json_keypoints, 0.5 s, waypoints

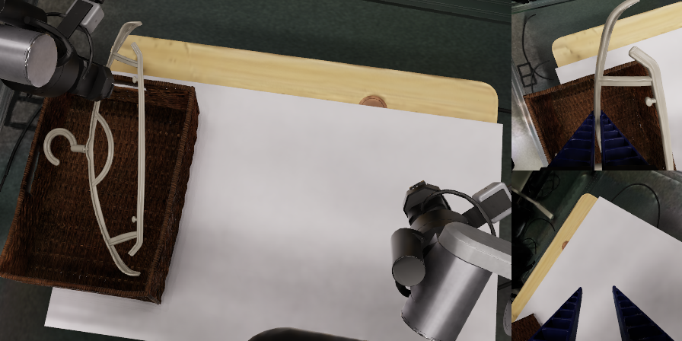R 380 -192 246, 53 -14 -83, -69 -64 -33, 42. L 513 348 211, 32 -21 -92, -29 -95 11, 9. Camera 129 33 1219, 27 4 -96, 16 -99 0
{"right": {"points": [316.1, -175.6, 345.9, 401.2, -172.8, 256.0, 358.6, -212.1, 235.4]}, "left": {"points": [474.6, 372.6, 322.2, 509.3, 334.2, 212.9, 517.5, 361.6, 209.7]}}

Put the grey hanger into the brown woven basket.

{"right": {"points": [317.0, -176.4, 347.0, 402.4, -173.5, 257.2, 359.4, -213.2, 236.5]}, "left": {"points": [465.1, 374.0, 238.0, 500.0, 341.7, 127.3, 505.6, 360.8, 125.3]}}
